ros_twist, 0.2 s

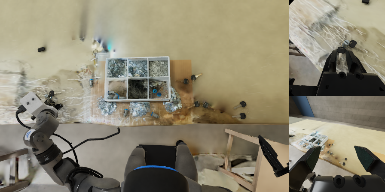R 166 -269 244, 88 40 -27, 41 -91 -1, 82. L 273 414 19, 53 46 -71, 65 -76 0, 21. Camera 150 6 701, 21 6 -97, 1 -100 -6

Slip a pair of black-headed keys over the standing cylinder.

right_twist: {linear: {x: 0.000, y: 0.000, z: 0.000}, angular: {x: 0.00, y: 0.00, z: 0.00}}
right_gripper: {position: 0.082}
left_twist: {linear: {x: 0.001, y: -0.001, z: -0.016}, angular: {x: 0.00, y: 0.00, z: 0.00}}
left_gripper: {position: 0.000}
